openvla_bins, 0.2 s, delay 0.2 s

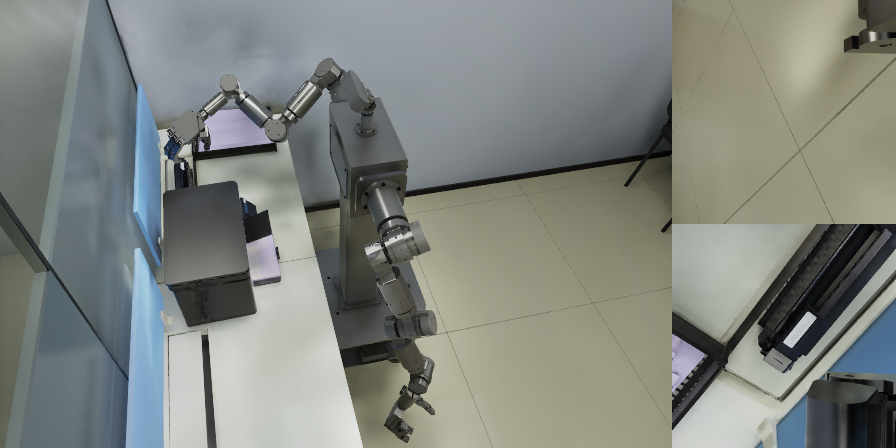R -574 -299 2134, 0 43 90, 98 -20 9, 97, tips -59 -40 149, -89 -149 147, -65 -170 144, -5 -90 64. L 311 736 1976, 91 40 9, -40 83 38, 123, tips -62 49 146, -92 187 128, -70 213 122, -11 105 32. Base. Camera 1636, 0 -65 -76

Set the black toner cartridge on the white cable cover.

done
